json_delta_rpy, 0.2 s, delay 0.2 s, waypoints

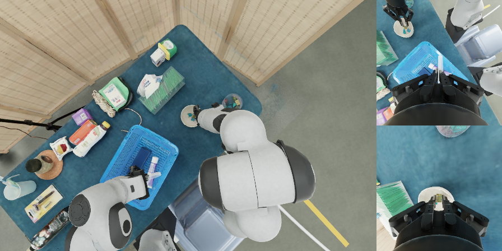R 375 -328 57, 33 5 -94, -93 20 -31, 17. L 289 21 240, -11 -24 -96, -91 41 0, 3. Camera 288 -201 1016, 8 -6 -99, -62 -79 0

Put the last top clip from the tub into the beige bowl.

{"right": {"position": {"x": 2.8, "y": 0.9, "z": 4.1}, "rotation": {"roll": -0.1, "pitch": -0.6, "yaw": -0.5}, "grip": 0.00}, "left": {"position": {"x": 0.4, "y": 0.3, "z": 0.4}, "rotation": {"roll": 0.1, "pitch": 0.0, "yaw": 0.0}, "grip": 0.00}}
